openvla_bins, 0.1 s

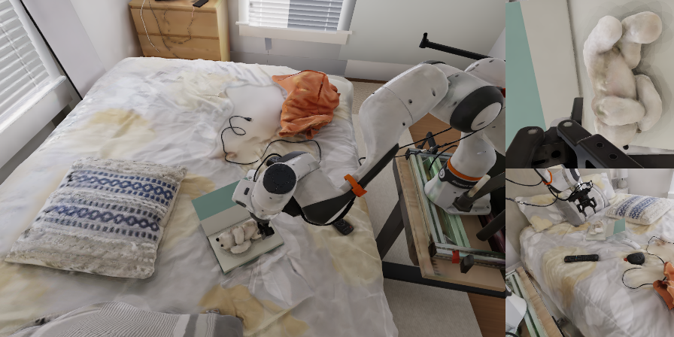R 10 167 910, -14 42 90, 37 86 -35, 76. Camera 962, 0 -67 -74

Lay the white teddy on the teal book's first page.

done
